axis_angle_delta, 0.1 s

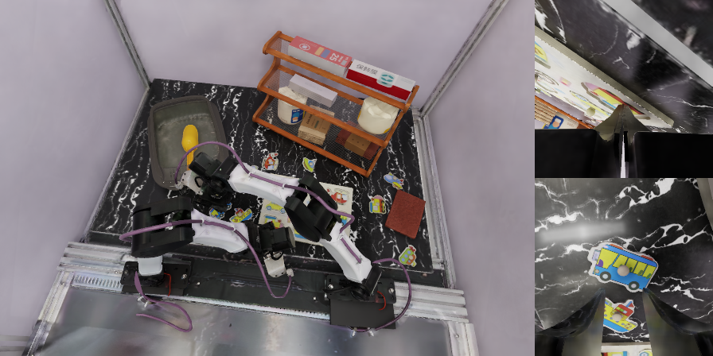R 234 141 50, 5 37 -93, 99 -10 2, 34. L 174 -28 15, 43 -25 -87, -36 83 -42, 0. Camera -165 -34 975, 48 3 -88, 6 -100 1

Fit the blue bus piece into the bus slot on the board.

right position: -0.3 0.7 -1.4; rotation: 0.02 0.59 0.81 1.8; gripper: 3.4
left position: -1.3 1.7 -2.1; rotation: 0.55 0.83 0.07 4.8
